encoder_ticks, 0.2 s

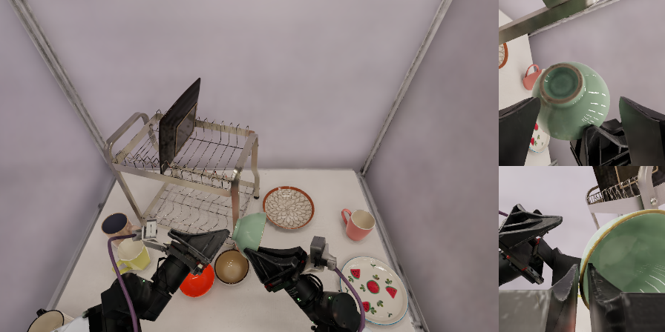R joints 48 48 20 56 0 28, 199 -58 343, 59 66 47, 81 -43 -41, 6. L joints -62 55 41 25 -31 -65, 226 23 355, 87 -48 9, -23 -25 94, 77. Camera -51 -56 877, 69 1 -72, 1 -100 0
2596,2592,2273,2681,2046,2362,6,1340,2675,2514,2327,1700,1308,77

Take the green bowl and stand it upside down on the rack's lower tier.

2596,2587,2273,2721,2043,2358,0,1340,2675,2514,2327,1700,1308,78
